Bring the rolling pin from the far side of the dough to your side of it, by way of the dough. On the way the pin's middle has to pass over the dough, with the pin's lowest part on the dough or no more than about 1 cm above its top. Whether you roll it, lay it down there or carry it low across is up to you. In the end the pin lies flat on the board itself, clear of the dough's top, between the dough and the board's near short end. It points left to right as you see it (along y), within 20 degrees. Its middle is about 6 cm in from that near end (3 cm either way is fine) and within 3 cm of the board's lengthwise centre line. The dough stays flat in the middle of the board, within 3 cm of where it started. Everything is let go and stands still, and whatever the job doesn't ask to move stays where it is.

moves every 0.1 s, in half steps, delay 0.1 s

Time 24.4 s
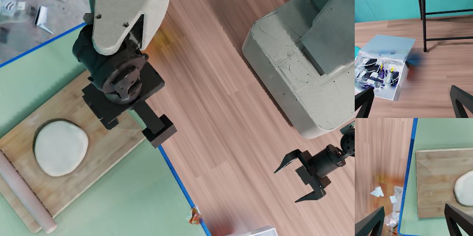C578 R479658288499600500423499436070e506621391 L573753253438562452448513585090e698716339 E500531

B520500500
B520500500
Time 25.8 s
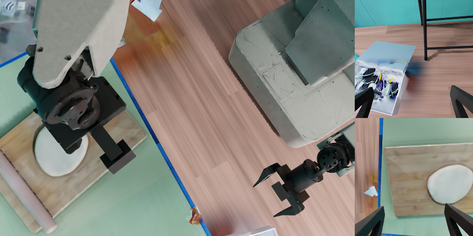C578 R464658278499600500423499436070e491621382 L558753244438562452448513585090e683716330 E500531

B520500500
B520500500
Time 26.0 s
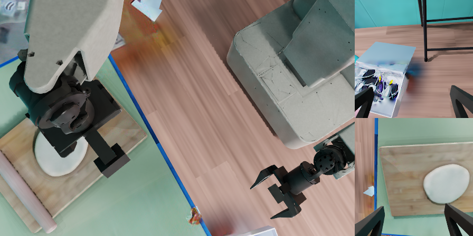C578 R462658277499600500423499436070e489621380 L556753242438562452448513585090e681716328 E500531

B520500500
B520500500
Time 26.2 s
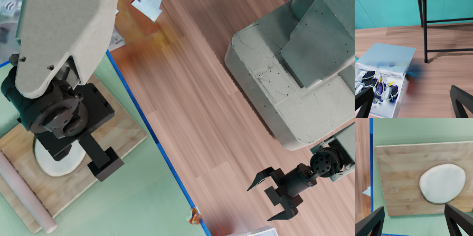C578 R460658275499600500423499436070e487621379 L554753241438562452448513585090e679716327 E500531

B520500500
B519500500
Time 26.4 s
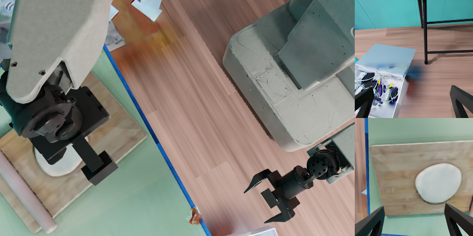C578 R458658274499600500423499436070e485621377 L552753240438562452448513585090e677716326 E500531

B519500500
B519500500
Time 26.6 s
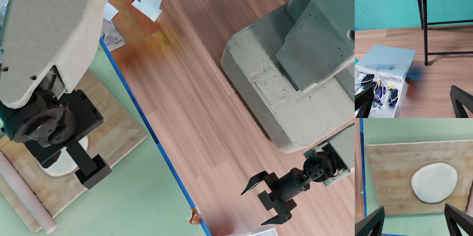C578 R456658273499600500423499436070e483621376 L550753238438562452448513585090e675716324 E500531

B520500500
B520500500
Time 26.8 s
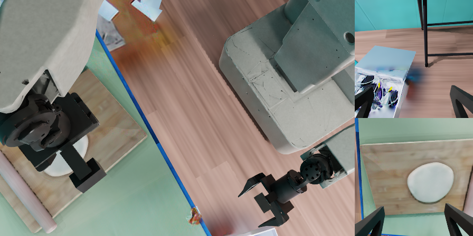C578 R454658271499600500423499436070e481621375 L548753237438562452448513585090e673716323 E500531

B520500500
B520500500
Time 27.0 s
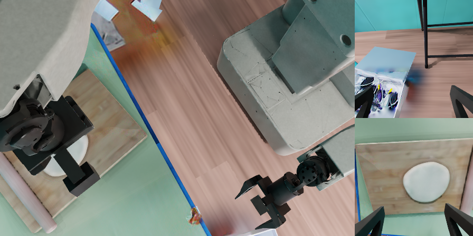C578 R452658270499600500423499436070e479621374 L546753236438562452448513585090e671716322 E500531

B520500500
B520500500
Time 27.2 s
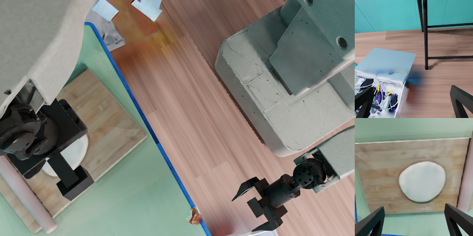C578 R449658269499600500423499436070e476621372 L543753234438562452448513585090e669716320 E500531

B520500500
B520500500
